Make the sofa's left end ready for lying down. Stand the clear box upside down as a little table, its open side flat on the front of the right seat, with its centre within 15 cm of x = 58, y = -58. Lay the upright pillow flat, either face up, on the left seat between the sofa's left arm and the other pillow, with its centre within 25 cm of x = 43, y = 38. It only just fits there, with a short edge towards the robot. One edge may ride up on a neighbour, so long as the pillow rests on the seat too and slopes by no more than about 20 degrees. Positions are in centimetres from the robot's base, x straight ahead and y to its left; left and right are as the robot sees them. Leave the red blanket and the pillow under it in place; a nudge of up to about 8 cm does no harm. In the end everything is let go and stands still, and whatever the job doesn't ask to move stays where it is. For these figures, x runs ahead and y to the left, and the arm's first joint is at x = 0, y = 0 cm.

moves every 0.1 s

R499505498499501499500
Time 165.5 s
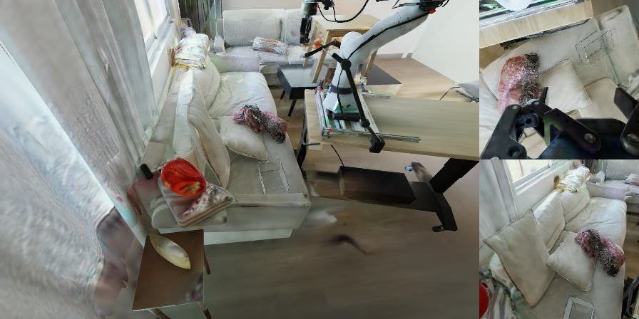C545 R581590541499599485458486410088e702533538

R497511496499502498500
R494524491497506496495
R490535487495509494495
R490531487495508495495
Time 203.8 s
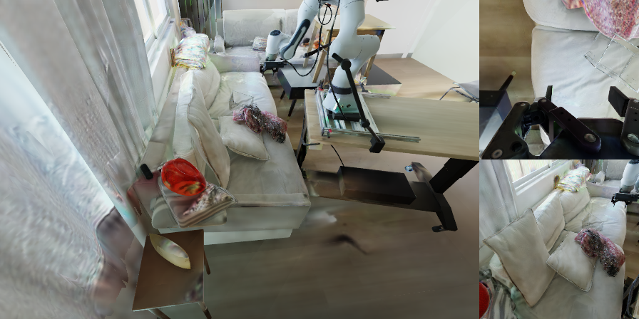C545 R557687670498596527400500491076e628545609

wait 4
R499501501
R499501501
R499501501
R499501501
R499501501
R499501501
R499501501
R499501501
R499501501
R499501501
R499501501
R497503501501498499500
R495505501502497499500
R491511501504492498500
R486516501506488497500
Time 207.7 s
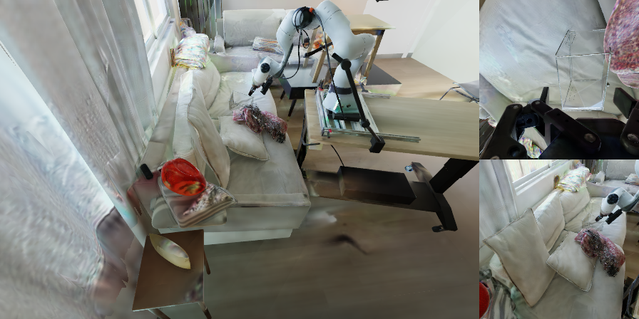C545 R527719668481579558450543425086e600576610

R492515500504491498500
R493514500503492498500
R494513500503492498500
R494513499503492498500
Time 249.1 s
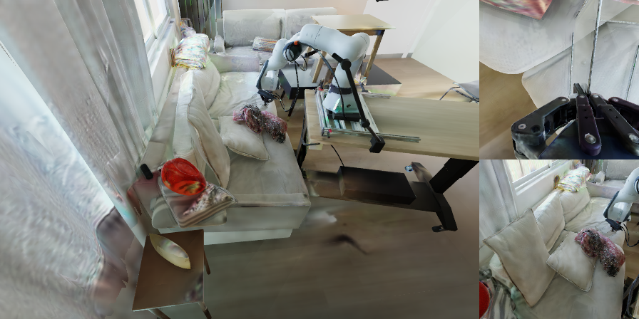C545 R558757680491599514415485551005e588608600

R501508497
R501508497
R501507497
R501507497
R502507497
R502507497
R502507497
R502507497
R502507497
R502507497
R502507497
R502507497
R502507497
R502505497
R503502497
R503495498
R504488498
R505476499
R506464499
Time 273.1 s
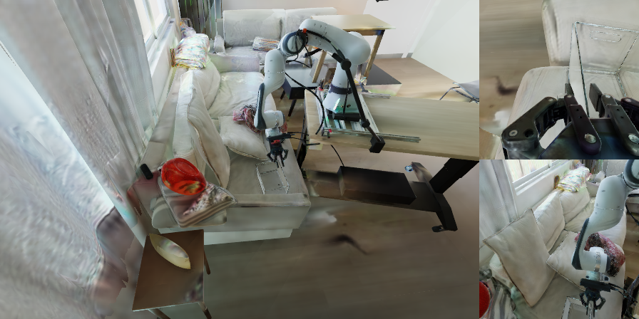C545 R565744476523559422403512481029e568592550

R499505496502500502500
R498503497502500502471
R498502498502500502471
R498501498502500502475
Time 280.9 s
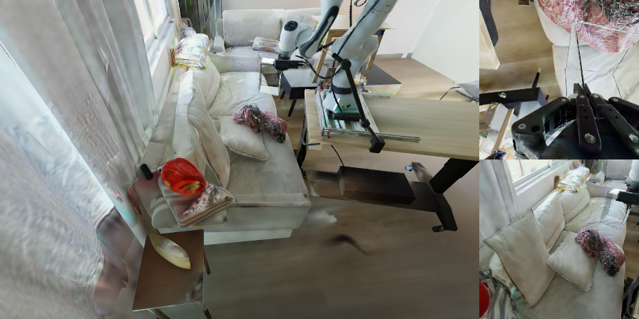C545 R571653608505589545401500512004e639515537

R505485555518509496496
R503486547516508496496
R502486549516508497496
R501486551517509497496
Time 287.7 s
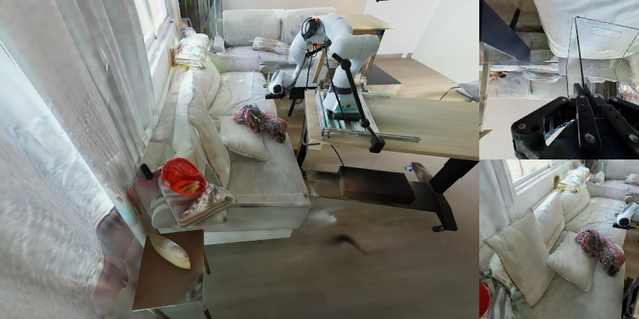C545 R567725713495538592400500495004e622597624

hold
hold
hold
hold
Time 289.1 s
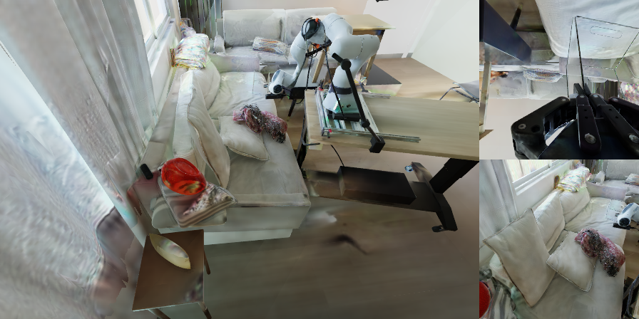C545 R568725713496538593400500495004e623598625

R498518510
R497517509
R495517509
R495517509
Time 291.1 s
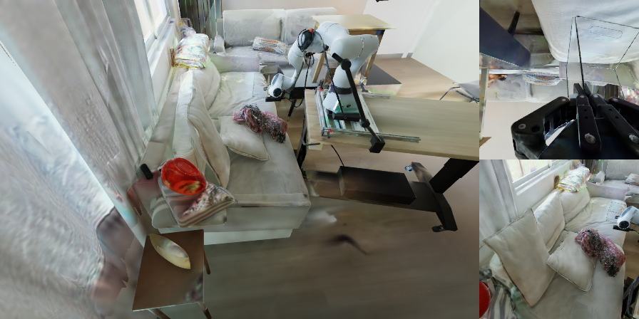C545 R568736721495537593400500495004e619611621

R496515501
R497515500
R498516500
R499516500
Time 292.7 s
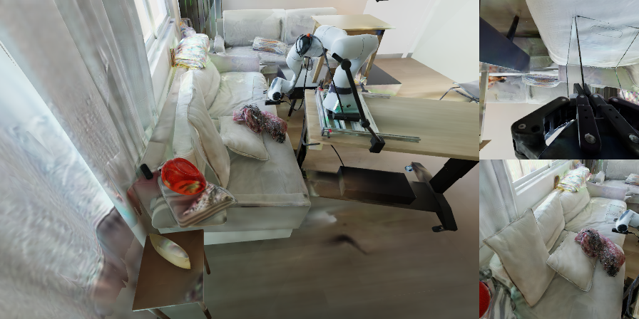C545 R568742718495537593400500495004e616617619

R499516500
R499515499
R500500500500500500496
hold
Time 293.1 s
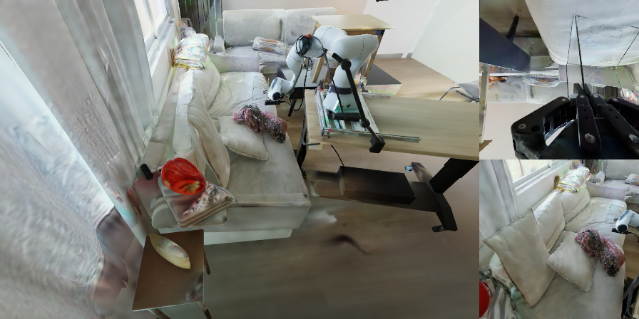C545 R568742719495537593400499495004e616617619

hold
hold
R500502499
R500503497
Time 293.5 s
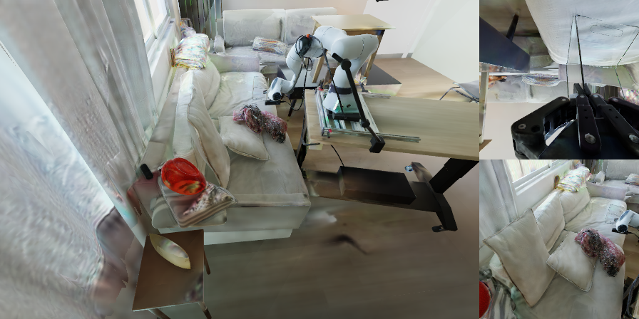C545 R568742719495536593400499495004e616617618

R500505496
R501507495
R501510493
R502512491
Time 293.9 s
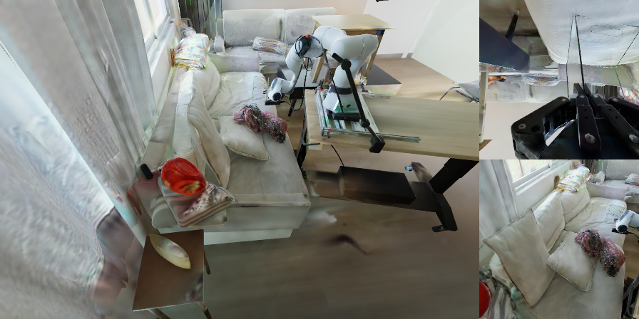C545 R568742718494536593400499494004e615617618

R501513488
R501515485
R500516483
R500518481
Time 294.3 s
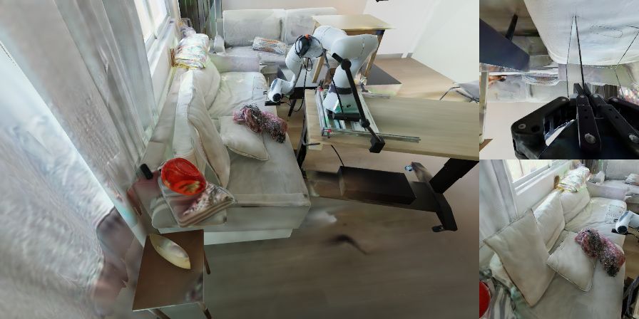C545 R568743717494536593400499494004e615617618

R500519481
R501520481
R501520483
R501521482
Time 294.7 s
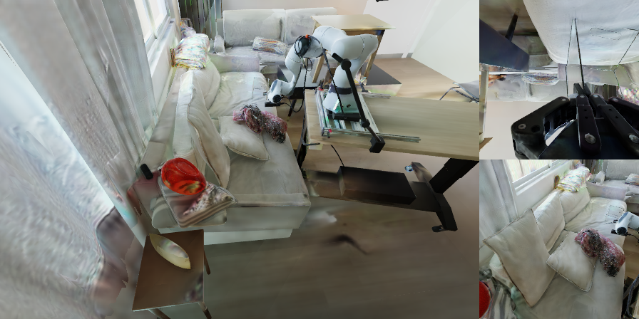C545 R567744715494535593400499494004e614617618

R501521482
R501522482
R501522483
R500522483
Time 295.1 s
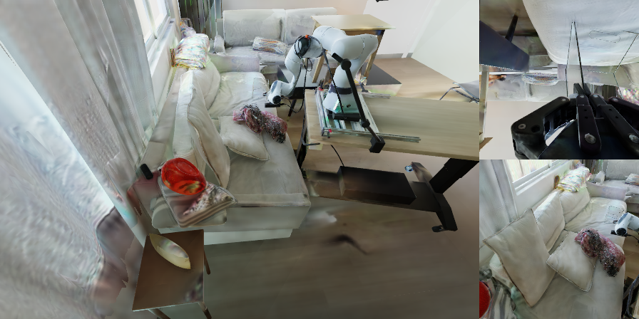C545 R567745713494535594400499494004e614617617

R500521485
R501520486
R501520486
R501520487497501500496
R501520487497501500496
R501520487497501500496
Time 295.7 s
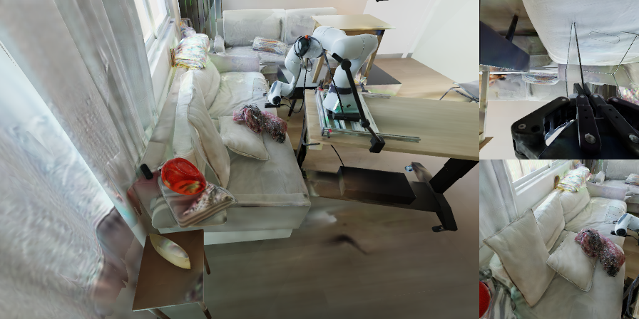C545 R567745713494534594400499494004e614618617

R501519487497501499496
R501519488497500499496
R500518489497500499496
R501518489497500499496
R501518490497500500496
R501517490497500500496
R500518488497500500496
R500520487497500500496
R500522484497500500496
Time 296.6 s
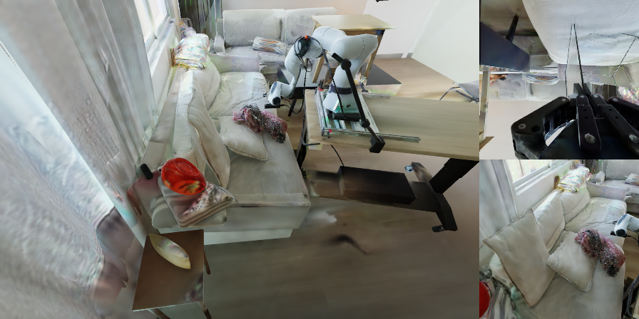C545 R567746712495534594400499495004e613618617

R499523482497500500496
R499523482497500500496
R499523482496501500496
R499521483497501500496
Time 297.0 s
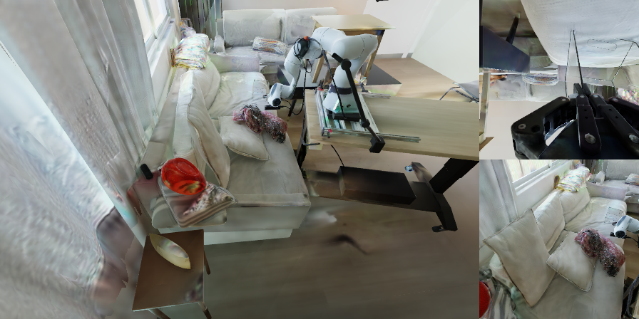C545 R567748709495535594400500494004e613619616

R499520485497501500496
R499519485
R498519485
R499517487
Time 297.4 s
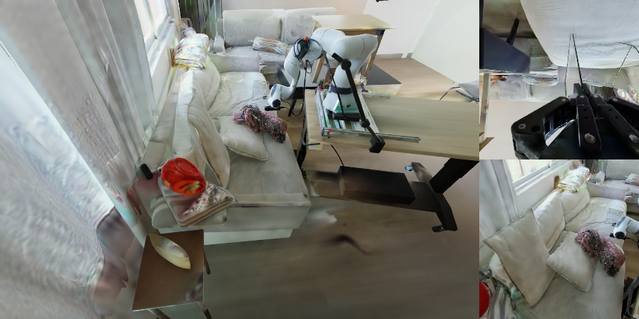C545 R567749707495535594400500494004e612620616

R499516488497501500496
R499515489
R499514490
R499513491
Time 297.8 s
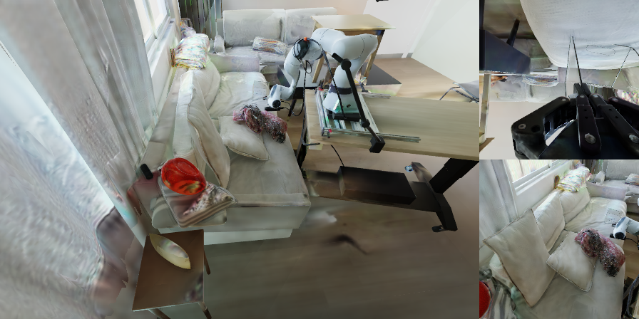C545 R567750707495535594400500494004e612621615

R499513492
R499512493
R499508496
R499504501
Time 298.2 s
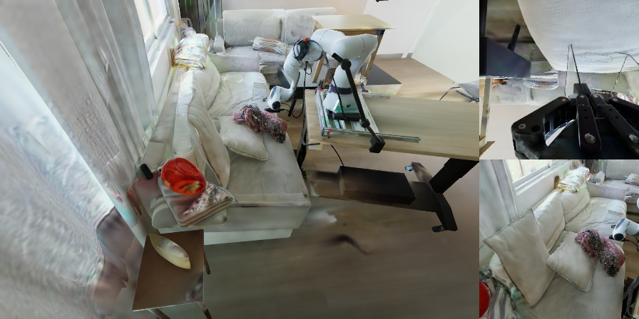C545 R567753703495537593400500495004e612622615

R500500504
R500499506
R500498505
R501499504
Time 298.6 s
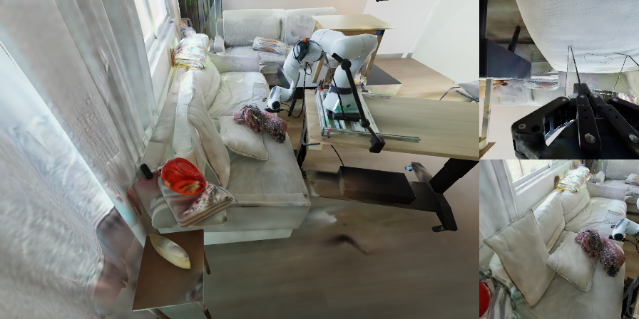C545 R566753704495537593400499495004e612623614

R501499503
R501499503
R501499502
R502499502
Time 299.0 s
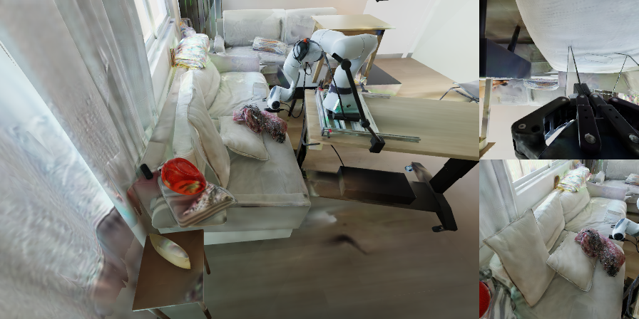C545 R566753704495537593400499495004e612623614

R502499501
R502499501
hold
hold
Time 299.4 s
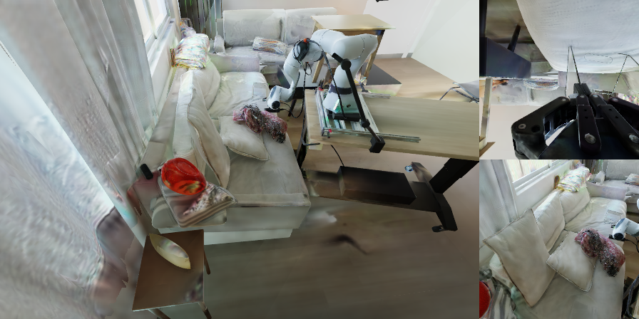C545 R566753705496537593400500495004e612623615

hold
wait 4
R500499496500499500514
R500500493500499500508
R500500492500499500507
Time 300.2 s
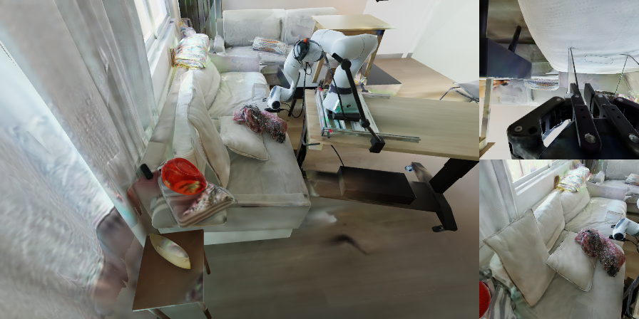C545 R567754704496538593400500495013e612623615

R499498492501499501508
R498495493501499501510
R497493494501500501517
R497491495502500501510
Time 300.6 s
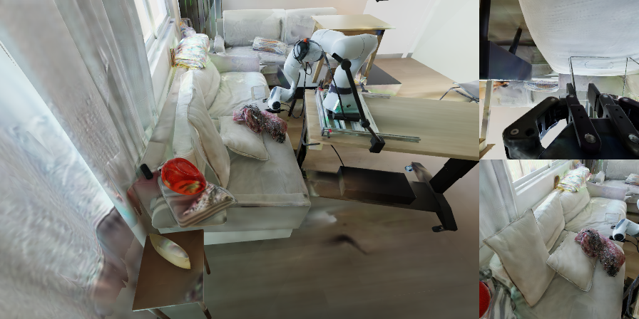C545 R567755703496539592400500495029e612623615

R497490496502500501507
R497489497
R497489497
R497489497
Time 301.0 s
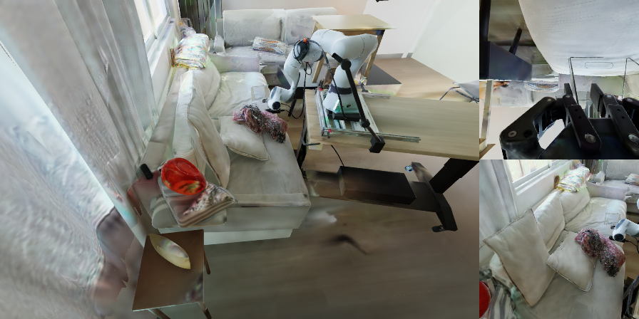C545 R567755702496539592400500495032e612623615

R497489498
R497489498
R497491498
R498493498
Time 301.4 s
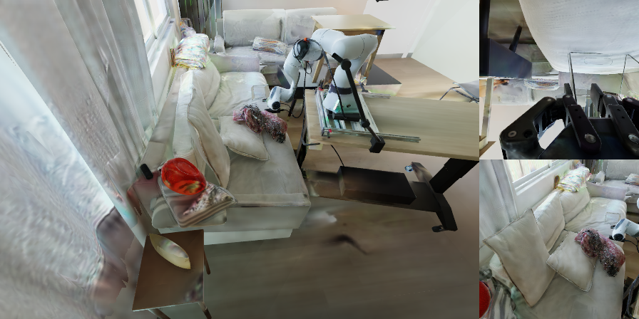C545 R567753702496537593400500496032e612621615

R499496498
hold
hold
hold
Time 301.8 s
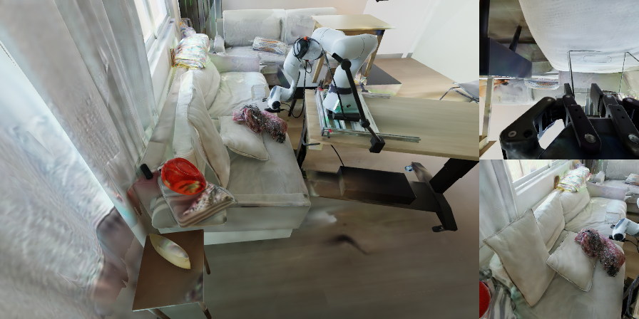C545 R567752701496537593400500496032e612620615

hold
R499501502
R499501502
R499501502
R499501502
R499501502
R499501502
R500501502
hold
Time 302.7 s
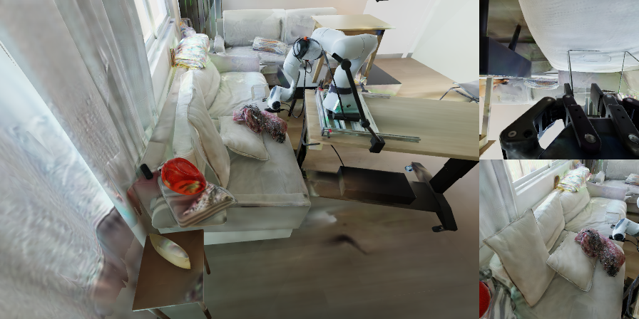C545 R567752702495537593400500495032e612620615

hold
R500502500
R500502499
R500503499
R498502499500500500505
R497502499500500500505
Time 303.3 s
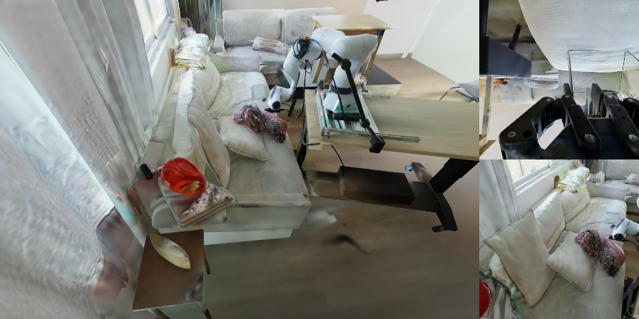C545 R567752702495537593400500495035e611620615

R496501499500500500507
R496501498
R496501498499500500507
R497501498499500500505
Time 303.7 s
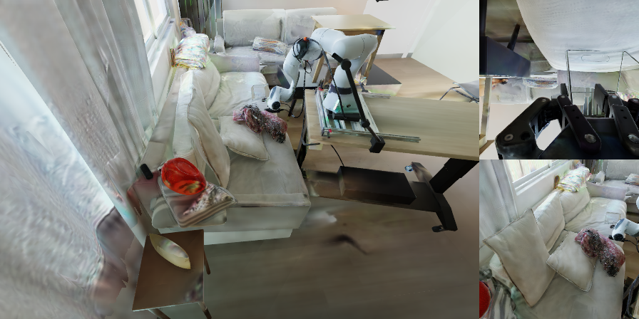C545 R566752701495536593400499495043e611620615

R496500498499500500508
R495500497499500500505
R494500497499500500507
R493500497
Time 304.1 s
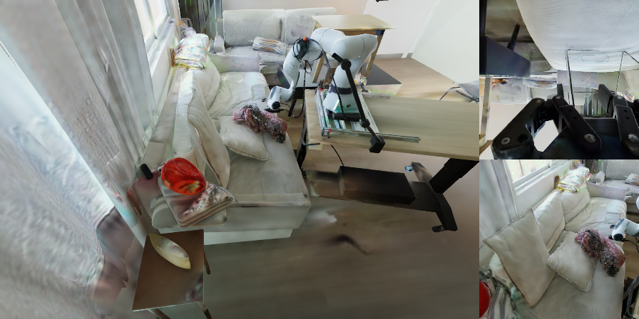C545 R566752701495536593400499495052e611620615

R493500497
R493500497
R494500497
R494500497
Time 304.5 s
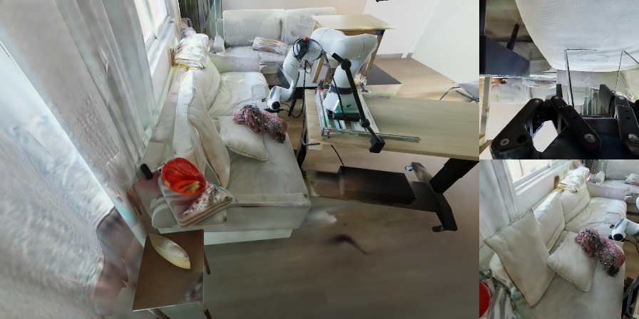C545 R565752701495536593400499494054e611620615

R495501497
R496501497
R497502497
R498502497
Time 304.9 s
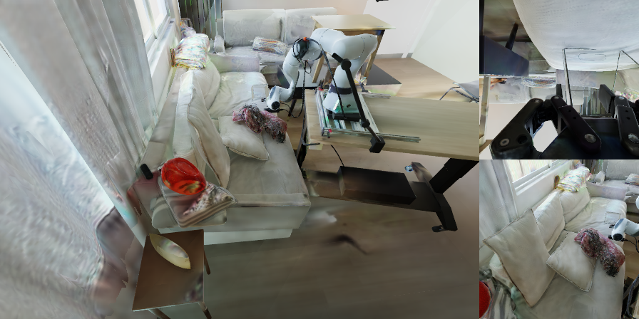C545 R564751701494536593400499494054e611620615

R499502497
R500502497
R501503497
R502503498
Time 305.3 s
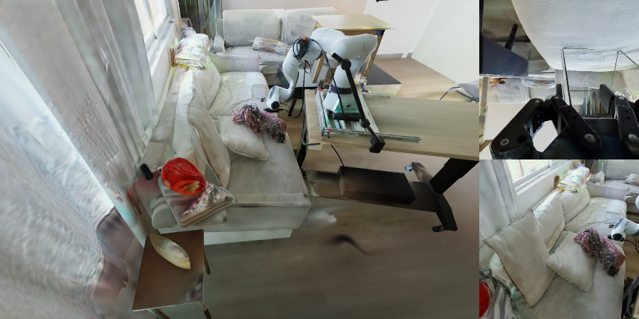C545 R563751701494536593400499494054e611620615

R503502498
R502502499
R502501499
R502501499
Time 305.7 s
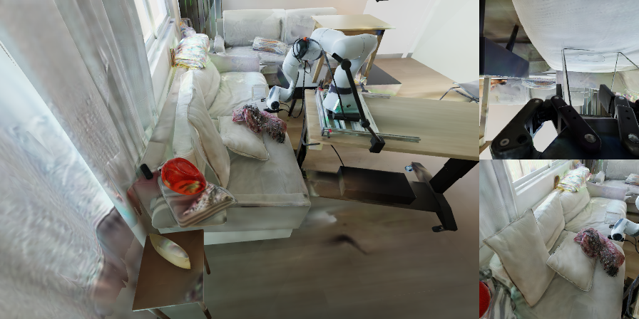C545 R564752701495537593400499494054e611620615

hold
hold
hold
hold
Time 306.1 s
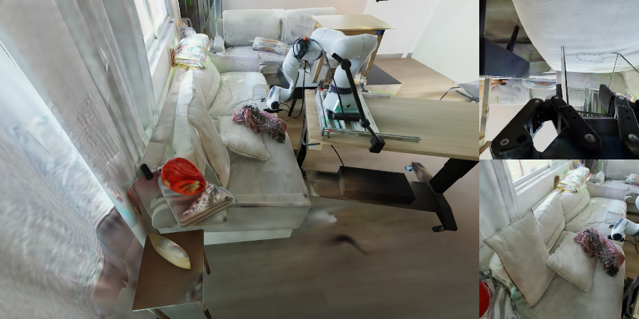C545 R564752701495537593400499495054e611620615

hold
hold
R501500499498500500500
R501501498496499500500
R501502497493498499500
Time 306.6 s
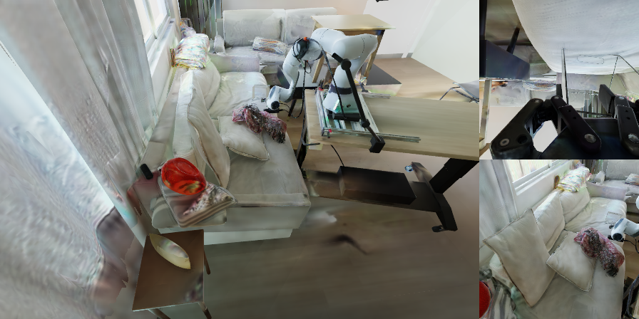C545 R564753700495539592400499495054e611620615

R500501496492497499500
R500499497491497499500
R500497497491497500506
R501496497490496500506
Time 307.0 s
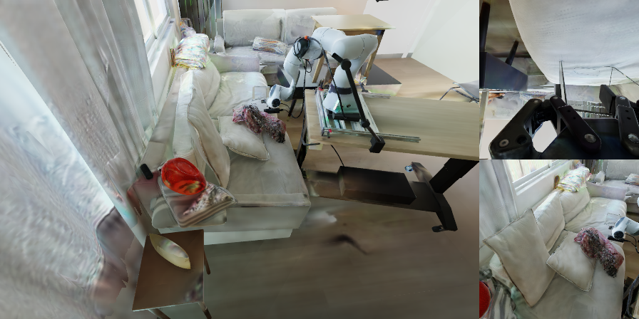C545 R563756697493548587400499493058e612619616

R502496498491496500506
R504496500491496500500e515485512
R506497500492496500500e517487512
R508499500492496500500
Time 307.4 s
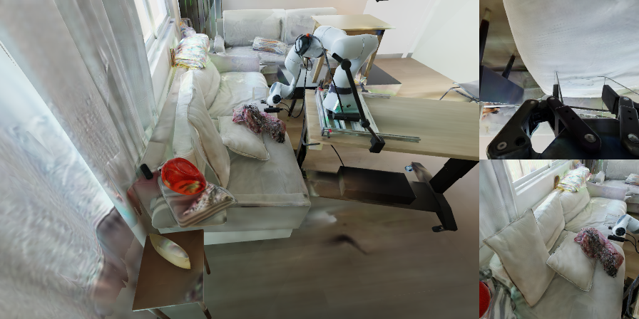C545 R562758695490558581401497490061e615617618

R509500500493496500500
R509500500494497500500
R507498502496497500500
R506498503497497500500
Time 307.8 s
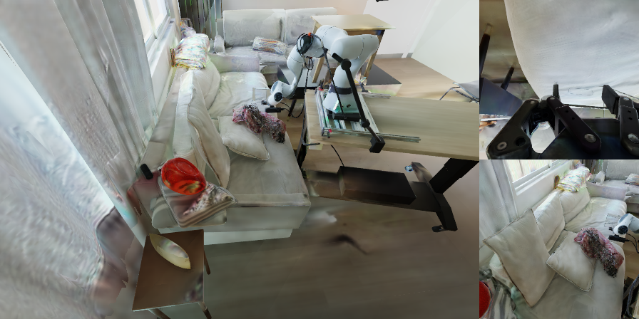C545 R563761692488564576401495489061e618617619

R506498504497497500500
R506498505497497500500
R506497507498497499505e512498505
R506496509499497499505e512499505
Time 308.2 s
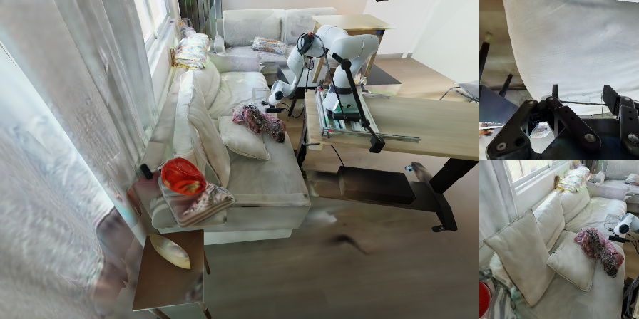C545 R563762690487568572401494488065e619616620

R506496510
R507496510
R507497510
R507497510
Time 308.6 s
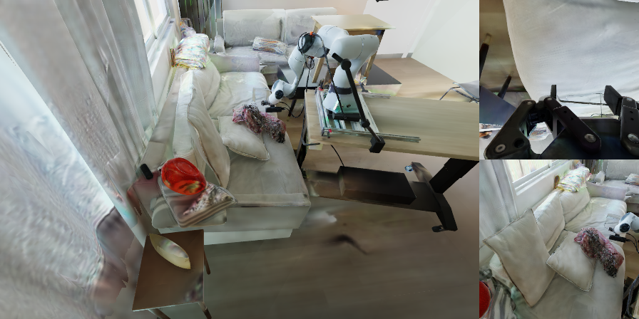C545 R563762690486569571401494487066e621616621

R506497510
R507497510
R507497509
R505498508
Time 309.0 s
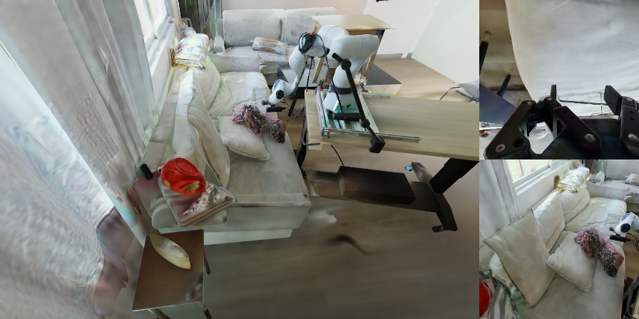C545 R564762691486569571401494486066e621616621

R503498506
R500498504
R499499502
hold
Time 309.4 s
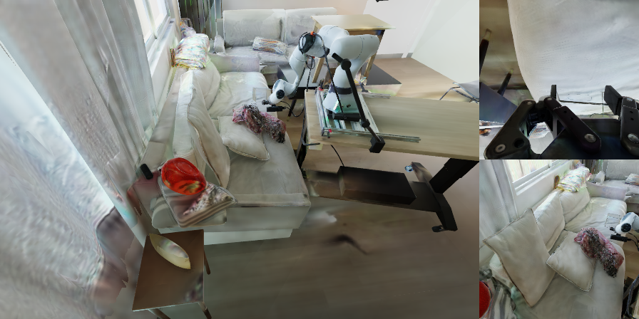C545 R565761692486568572401495486066e622616621

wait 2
R499503500
R499506500500500500500
R499511500499501501500
R500517500
R500521499497501501500
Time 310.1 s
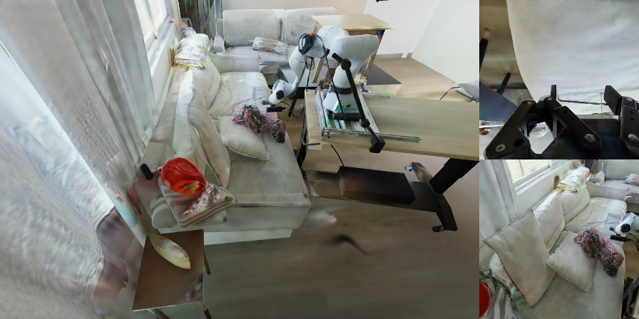C545 R564763692486568572401495486066e621618620

R500524497495501501500
R500525497494501501500
R500525497494501500500
R501522495492501499500
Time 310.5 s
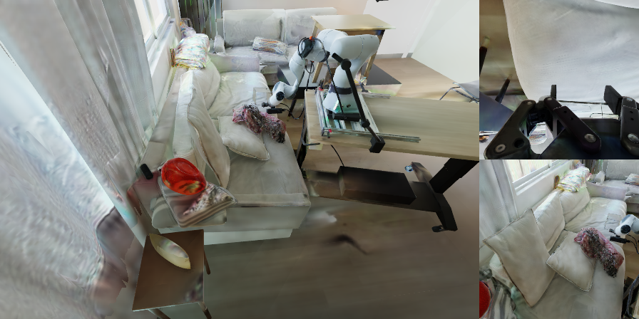C545 R564768691485571569401494485066e622623619

R501519492491501499500
R501515489490501499500
R502512488490501499500
R503508484488501498500e497499499
